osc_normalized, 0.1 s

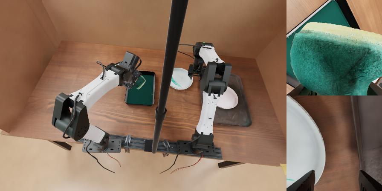R 432 -305 77, -8 -18 -98, -32 -93 19, 49. L 326 93 197, 52 -19 -83, 63 -57 53, 49. Camera -185 49 870, 52 -1 -86, 2 -100 2

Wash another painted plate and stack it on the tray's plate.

[0.001, 0.007, -0.001, -0.005, 0.004, 0.003, -0.07, 0.000, 0.000, 0.000, 0.000, 0.000, 0.000, 0.07]
